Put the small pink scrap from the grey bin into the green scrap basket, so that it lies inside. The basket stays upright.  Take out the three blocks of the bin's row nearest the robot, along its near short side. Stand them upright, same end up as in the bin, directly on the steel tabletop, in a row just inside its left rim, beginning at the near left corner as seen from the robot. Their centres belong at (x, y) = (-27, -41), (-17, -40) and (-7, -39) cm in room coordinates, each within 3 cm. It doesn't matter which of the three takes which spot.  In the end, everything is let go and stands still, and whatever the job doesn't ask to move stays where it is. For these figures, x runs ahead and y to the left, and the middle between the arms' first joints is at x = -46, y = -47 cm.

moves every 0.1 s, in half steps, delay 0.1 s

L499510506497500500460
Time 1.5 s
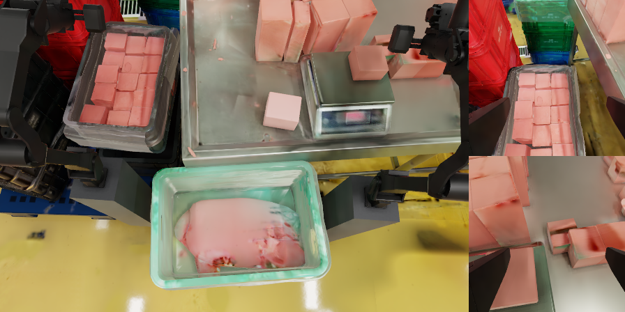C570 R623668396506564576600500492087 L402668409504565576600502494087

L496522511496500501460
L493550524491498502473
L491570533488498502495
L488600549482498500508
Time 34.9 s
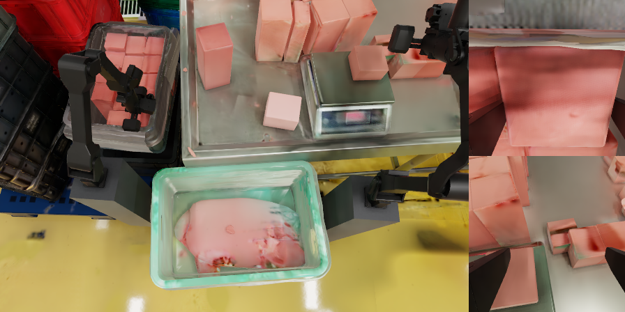C570 R623668396506564576600500492086 L410791395499600499494499400087

L499504493
L499504493
L499504493
L498502494
L499500496
L499500496
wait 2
L500500500500500500460
L500502500500500500460
L500502497500500500460
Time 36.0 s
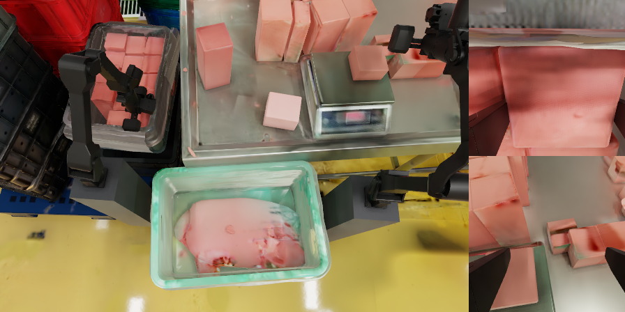C570 R623668396506564576600500492086 L410791395499600499494499400080

L499500498500500500460
L499502496498500501460
L501500504
L502498512
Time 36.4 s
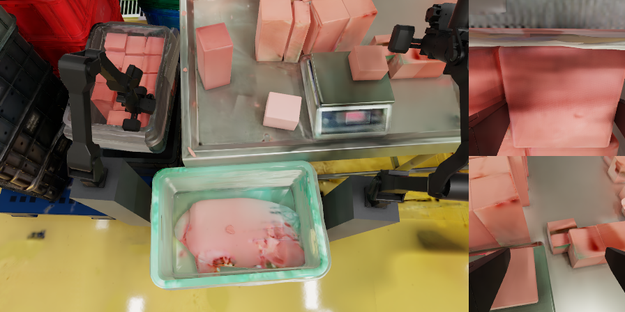C570 R623668396506564576600500492086 L410791395499600499494499400080

L500496510
L501490507
L501486504
L501482504
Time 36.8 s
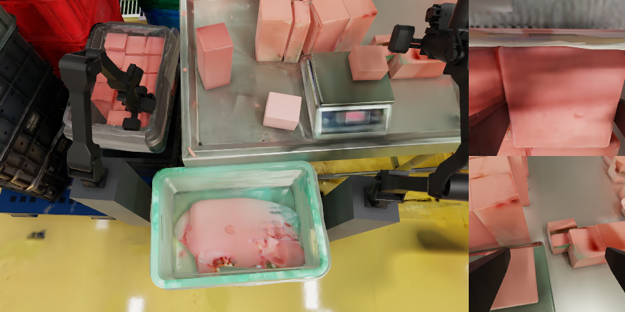C570 R623668396506564576600500492086 L410791395499600497494497400080

L502466509
L502456512
L503442513
L501434514506500498490
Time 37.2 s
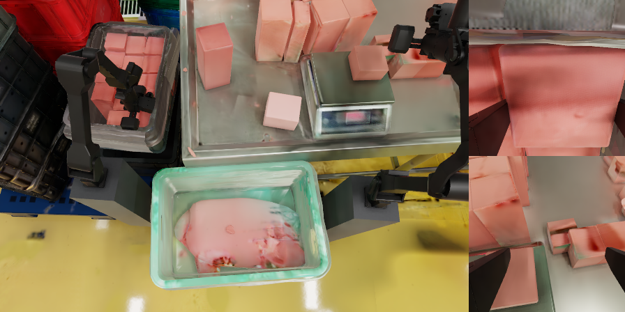C570 R623668396506564576600500492086 L410786393498600495494495400080

L501406514
L503382513
L503360513
L503352513506500501490
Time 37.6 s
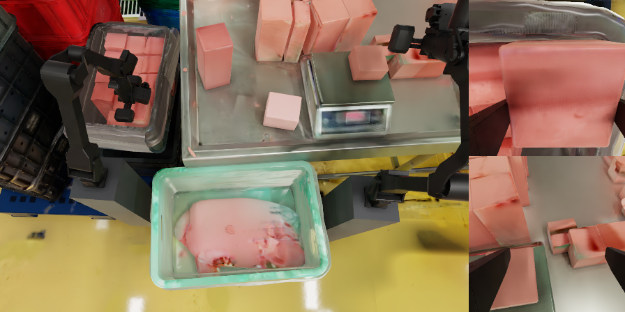C570 R623668396506564576600500492086 L410769393499600494494494400080

L501348514506500501490
L501348514507500499490
L506348508508494494490
L511348501507488489490
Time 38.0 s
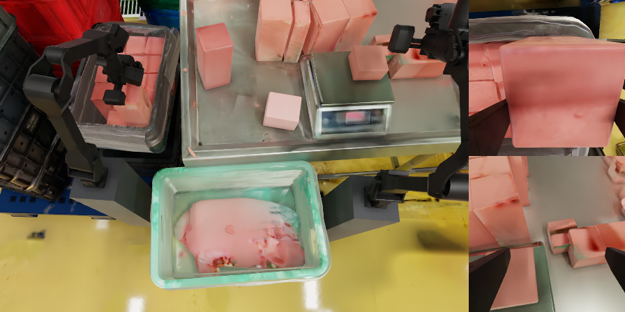C570 R623668396506564576600500492086 L410741395499600494494494400080

L524354488507474476490
L535360476507462468490
L543366470509454461490
L544368469514452460490
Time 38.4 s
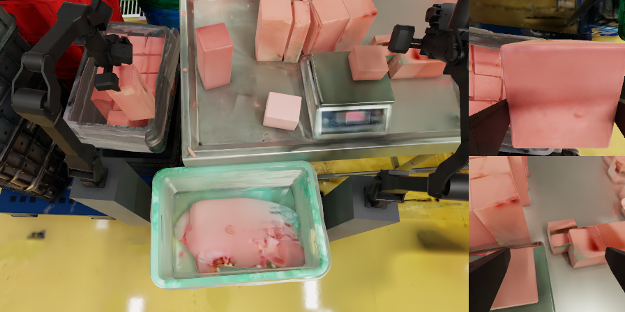C570 R623668396506564576600500492086 L415715391514599496514494401080

L541368468519452461490
L541368468521452462490
L546368467524454462490
L547368466526454463490
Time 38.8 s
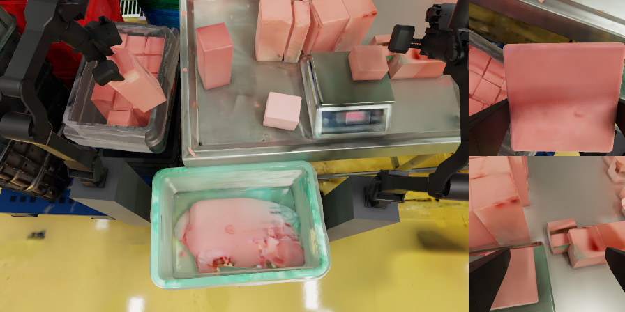C570 R623668396506564576600500492086 L423692385535593514546496411080

L569384464529468466490
L586400463528480471490
L600434461523500478490
L604454463519512482490
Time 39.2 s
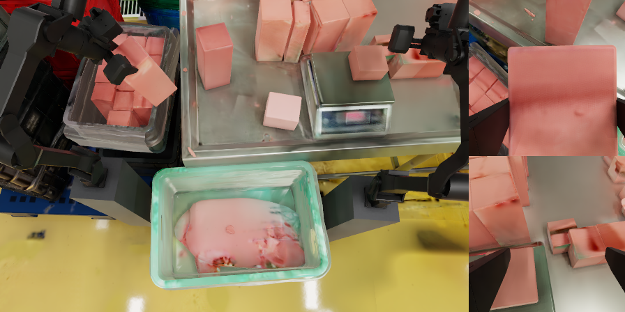C570 R623668396506564576600500492086 L438674377546582534563498422079

L608468471516520484490
L606470475514522486490
L596480494509528492490
L589488510506532498490
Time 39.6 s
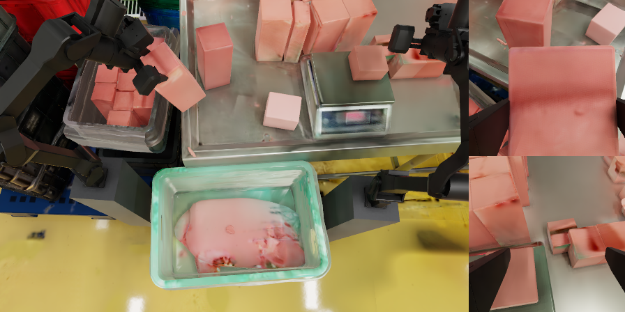C570 R623668396506564576600500492086 L459673372555578532551499414079

L579492523503532500490
L574494527503532503490
L571492530503534503490
L568494529504534505490
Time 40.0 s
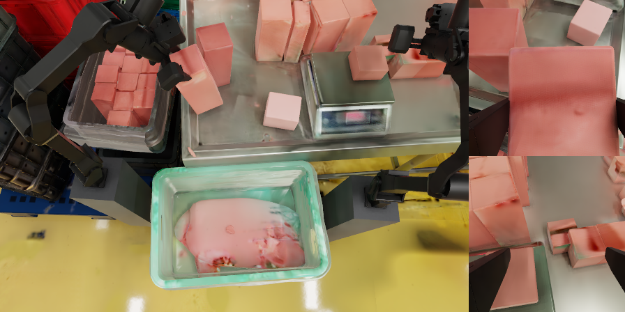C570 R623668396506564576600500492086 L474677376555581517531498405079

L552490522504524502490
L536482515504516499490
L518476503503508495490
L507476499505502493490
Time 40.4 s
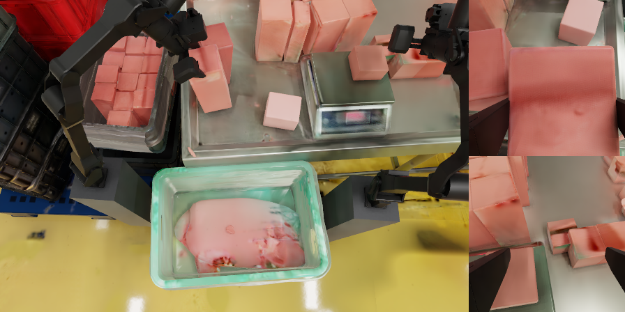C570 R623668396506564576600500492086 L483680380553585507516498401079

L502474499506500492490
L503474500506500492490
L503472500506500492490
L502472499506502492490
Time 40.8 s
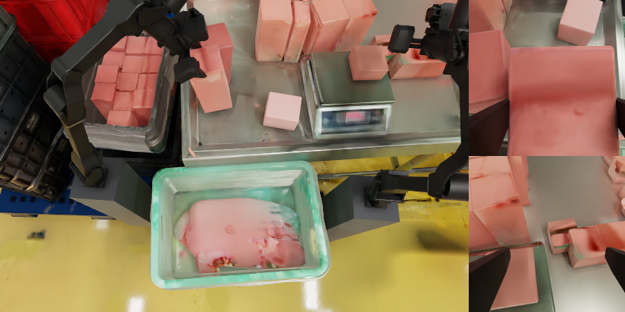C570 R623668396506564576600500492086 L484680381553585507516498401079

L500480500505500493490
L502490499
L500496500
hold
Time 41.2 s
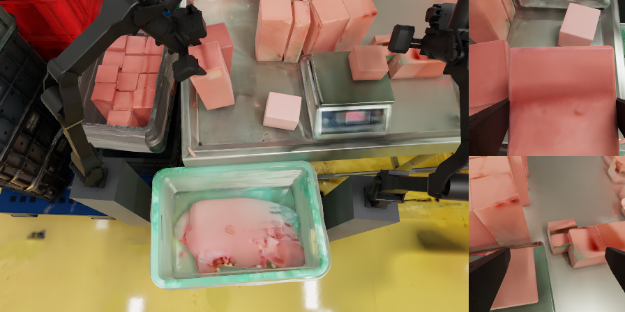C570 R623668396506564576600500492086 L484677381556583509516500401079

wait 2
L508506501499500506490
L517516504498500510490
L524526507499500514490
L526536507497500518490
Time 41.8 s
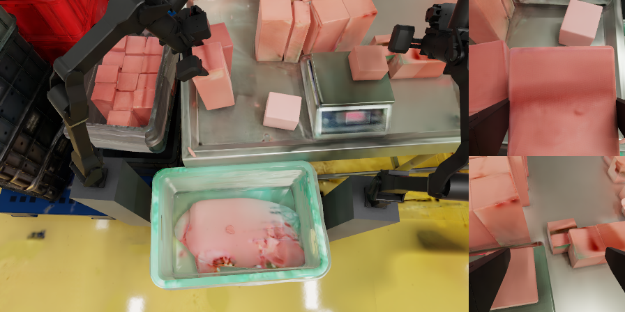C570 R623668396506564576600500492086 L486679381552585508515500401079

L517534504499500514490
L507530502499500508490
L500526500
L498520501500500503490
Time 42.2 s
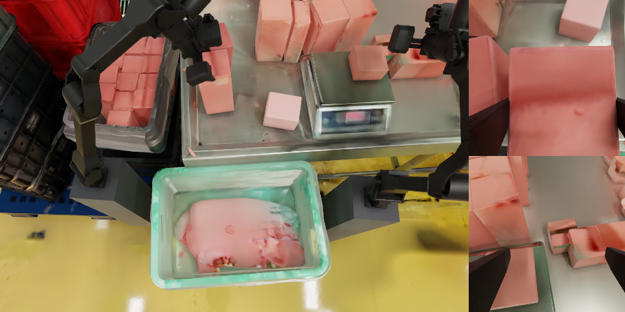C570 R623668396506564576600500492086 L489685381545589507515500401079

L498514501
L498512501
L498512501
L498510501
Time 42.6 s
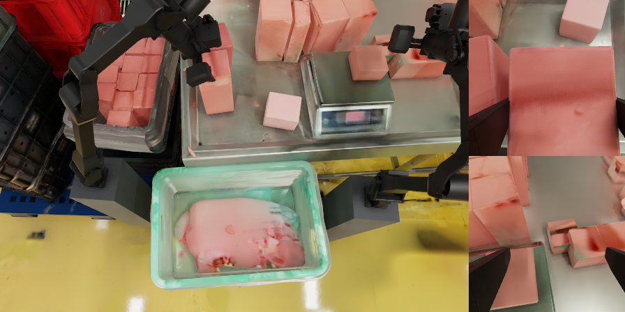C570 R623668396506564576600500492086 L489685381546588507515500401079

L498512501
L498510501
L498510501
L498508501
L498506501
L498506501
L500504500
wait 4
L500502500500500503514
L500502500498500501508
L500502500500500500508
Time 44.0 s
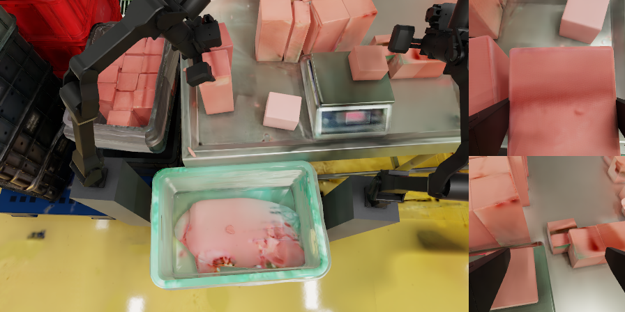C570 R623668396506564576600500492086 L489685381546589507515500401082

hold
hold
L502494499
L500496500
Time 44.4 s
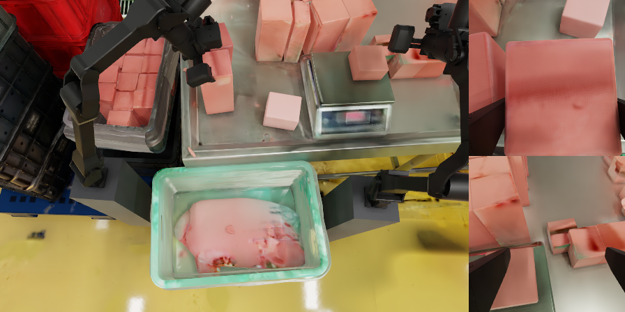C570 R623668396506564576600500492086 L489686381545589507514500401086

L494488499
L492478499
L482464497500498500500
L473458496500496500500
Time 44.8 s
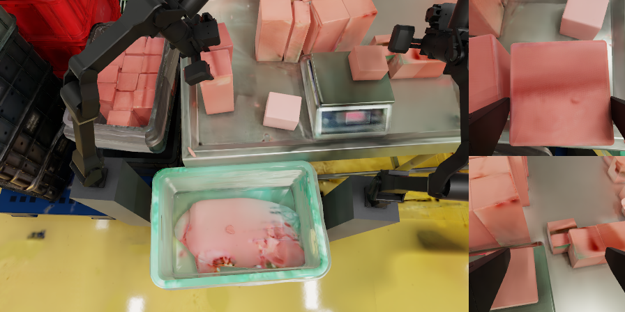C570 R623668396506564576600500492086 L488683381545589507515501401086

L447464492500484497500
L424474490499470496500
L397484491497456497500
L383484493499450498500
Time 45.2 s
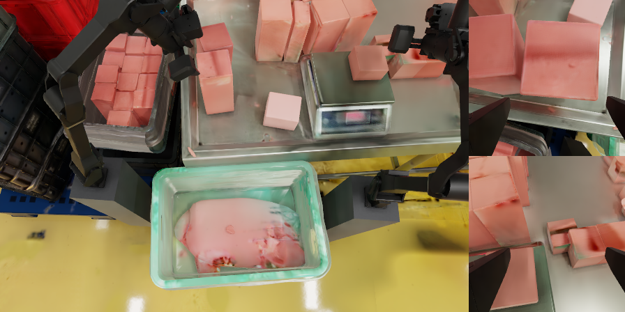C570 R623668396506564576600500492086 L476676380545588513529500404086

L375508502495444504500
L377530508494442508500
L382554517490440513500
L383566521487440516500
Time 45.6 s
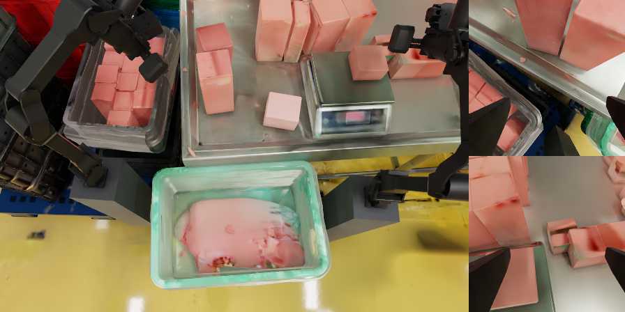C570 R623668396506564576600500492086 L451679380534590526563499422086

L384580523484440516500
L386590522483442514500
L394602520483450514500
L403610515483456514500
